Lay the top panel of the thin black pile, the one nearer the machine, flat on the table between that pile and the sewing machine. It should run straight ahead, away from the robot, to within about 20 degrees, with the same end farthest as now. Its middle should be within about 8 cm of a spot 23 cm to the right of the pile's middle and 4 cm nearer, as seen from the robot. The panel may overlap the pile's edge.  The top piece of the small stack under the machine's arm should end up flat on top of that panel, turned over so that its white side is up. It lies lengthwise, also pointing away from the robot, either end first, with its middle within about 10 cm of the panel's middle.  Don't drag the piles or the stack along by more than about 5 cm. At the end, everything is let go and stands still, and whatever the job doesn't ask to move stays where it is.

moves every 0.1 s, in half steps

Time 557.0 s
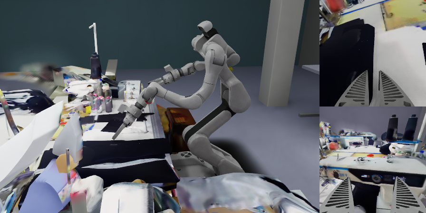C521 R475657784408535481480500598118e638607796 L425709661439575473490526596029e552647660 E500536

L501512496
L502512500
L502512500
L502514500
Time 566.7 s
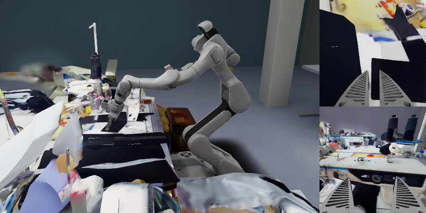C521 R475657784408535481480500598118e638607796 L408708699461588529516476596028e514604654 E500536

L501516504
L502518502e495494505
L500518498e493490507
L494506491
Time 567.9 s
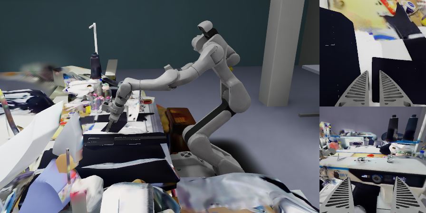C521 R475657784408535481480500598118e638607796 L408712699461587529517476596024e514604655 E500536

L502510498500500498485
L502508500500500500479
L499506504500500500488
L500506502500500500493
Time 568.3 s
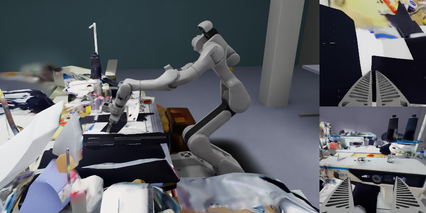C521 R475657784408535481480500598118e638607796 L408713699461587529516476596008e514604655 E500536

L500502502500500500493
L500502502500502500493
hold
hold
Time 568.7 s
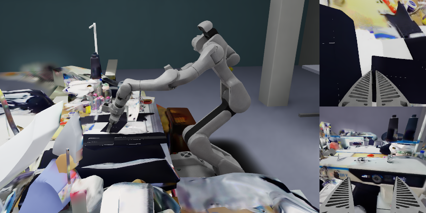C521 R475657784408535481480500598118e638607796 L409713699461587530517475595008e514604655 E500536

hold
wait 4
L499490496
L496474491498500500493
L491452482496500499493
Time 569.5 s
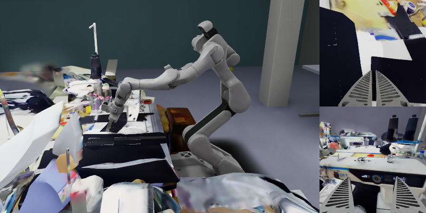C521 R475657784408535481480500598118e638607796 L408710698461588529517476596008e514602654 E500536

L490438480496500499493
L483420474494500501493
L479410473494500501493
L473398472494500501493
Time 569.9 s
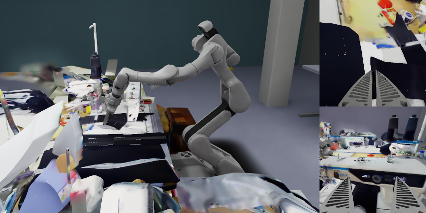C521 R475657784408535481480500598118e638607796 L404694692461589525516480597008e512595652 E500536

L469392469491500502493
L468390477489504504493
L471390484487508503493e479408524
L469390490480514506493e481406531
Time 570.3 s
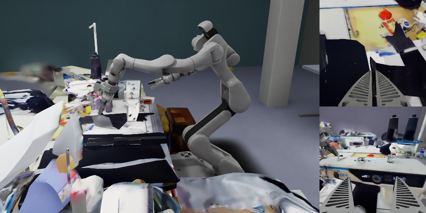C521 R475657784408535481480500598118e638607796 L399674687460590518520489597008e509580655 E500536

L466384495478518510493
L471388504473522511493
L474392507471522511493
L475390511471524511493
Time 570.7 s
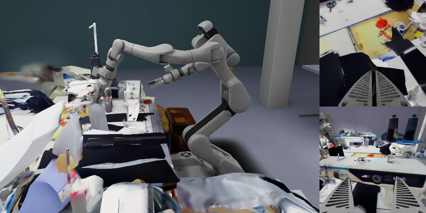C521 R475657784408535481480500598118e638607796 L394654687456589508534509593008e507564663 E500536

L473390511471524511493
L472386507471520512493
L469384502471518514493
L471388494468512516493
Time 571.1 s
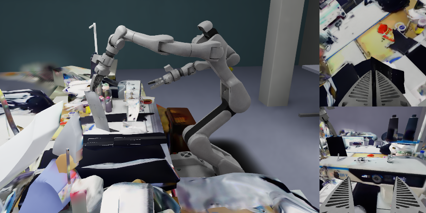C521 R475657784408535481480500598118e638607796 L389633686449586495545531584008e508552671 E500536

L469386490467506520493
L473398482467504520493e514452529
L475410474468504518493e514458521
L465416470476512520493
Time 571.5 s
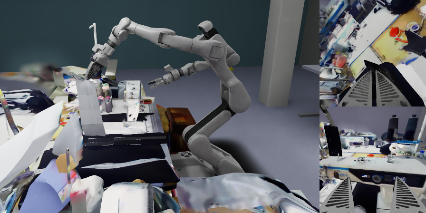C521 R475657784408535481480500598118e638607796 L384615682438576480543554573008e511544674 E500536

L471448470480522518493
L471476453484528517493
L472490447487532514493e529494398
L474496448489532514493e535494407
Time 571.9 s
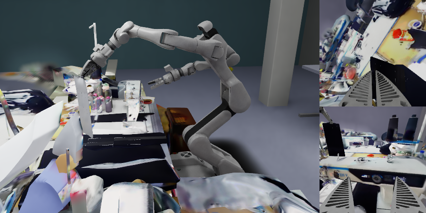C521 R475657784408535481480500598118e638607796 L378611675427567486550566556008e515543657 E500536

L471486451491534516493
L471490453491534514493
L473492454491534514493
L474494456491534514493
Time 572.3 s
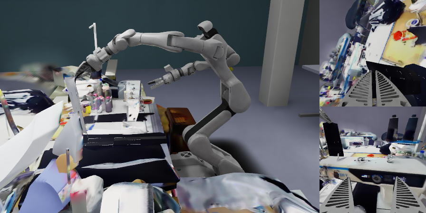C521 R475657784408535481480500598118e638607796 L372609666418558500554575538008e521545643 E500536

L478496459491532513493
L486498471494520507493
L489504475495516505493
L488504477494516507493
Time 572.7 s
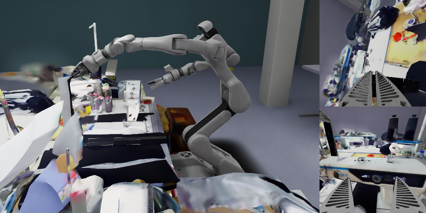C521 R475657784408535481480500598118e638607796 L369608660416552511553581526008e524548637 E500536

L489508475495514505493
L491508482495512503493
L494506489497508504493
L496508491498508502493
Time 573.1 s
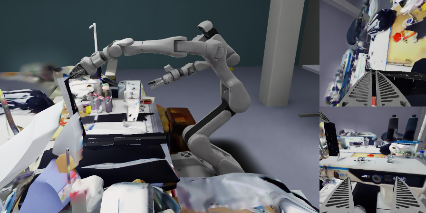C521 R475657784408535481480500598118e638607796 L367608657415550517553583520008e524550636 E500536

L494508489496508501493
L494506489495508503493
L495506493495508503493
L496508491498508502493
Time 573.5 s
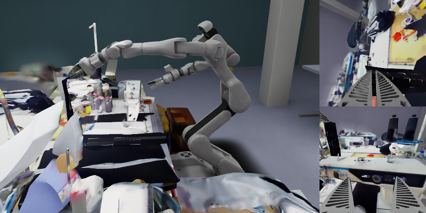C521 R475657784408535481480500598118e638607796 L366608655415548520551584515008e523552636 E500536

L497508495
L498508502
L499504504
L499504504
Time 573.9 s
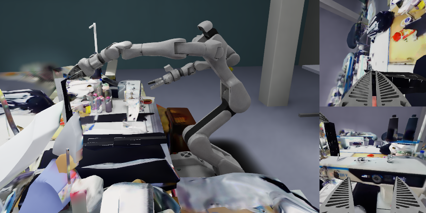C521 R475657784408535481480500598118e638607796 L366608654415548521552584515008e523552636 E500536

L499504504
L499504504
L500504502
hold
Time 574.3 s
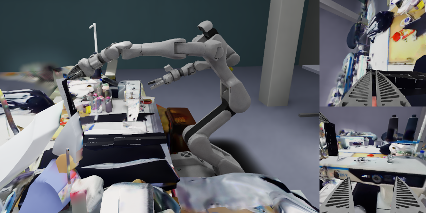C521 R475657784408535481480500598118e638607796 L366609654415549521552584514008e523553636 E500536

hold
hold
hold
hold
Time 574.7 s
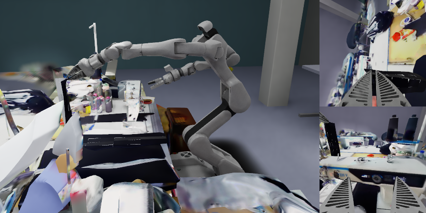C521 R475657784408535481480500598118e638607796 L366609654415549521552584514008e523553636 E500536

hold
hold
hold
hold
